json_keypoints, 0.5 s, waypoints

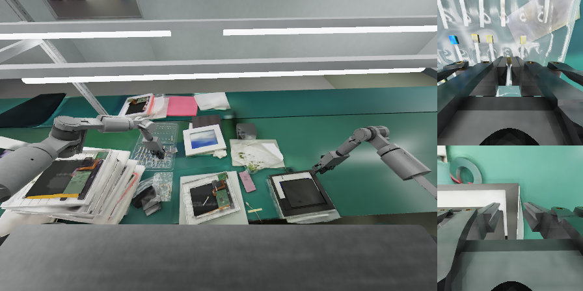R 516 -610 88, -1 1 -100, 13 -99 -1, 40. L 672 423 23, 0 -1 -100, -3 -100 1, 6. Base. Camera 106 -1 889, 61 1 -79, 0 -100 -1
{"right": {"points": [516.3, -611.2, 208.1, 511.6, -580.5, 88.3, 519.6, -640.1, 87.8]}, "left": {"points": [671.8, 424.1, 143.2, 671.7, 409.9, 23.3, 672.6, 436.3, 23.1]}, "base": [0.0, 0.0, 0.000]}

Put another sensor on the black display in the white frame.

{"right": {"points": [516.3, -611.2, 208.1, 511.5, -579.6, 88.3, 519.8, -641.0, 87.8]}, "left": {"points": [667.3, 425.0, 147.7, 666.2, 413.6, 27.8, 666.9, 435.0, 27.7]}, "base": [0.0, 0.0, 0.001]}
